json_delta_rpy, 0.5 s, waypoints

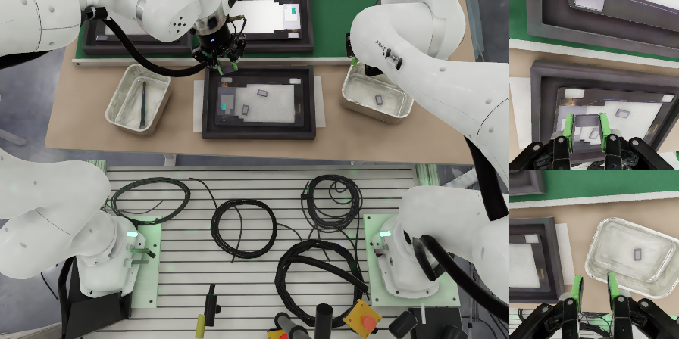R 397 -253 166, 11 9 -99, -2 -100 -9, 27. L 424 81 90, -9 -20 -98, 17 -97 18, 28. Camera -144 10 973, 31 0 -95, 0 -100 0

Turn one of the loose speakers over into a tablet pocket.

{"right": {"position": {"x": -16.8, "y": -33.1, "z": -6.6}, "rotation": {"roll": -5.5, "pitch": -3.8, "yaw": 1.3}, "grip": 0.33}, "left": {"position": {"x": -0.8, "y": 8.2, "z": -31.8}, "rotation": {"roll": 11.1, "pitch": -5.2, "yaw": -11.8}, "grip": 0.00}}
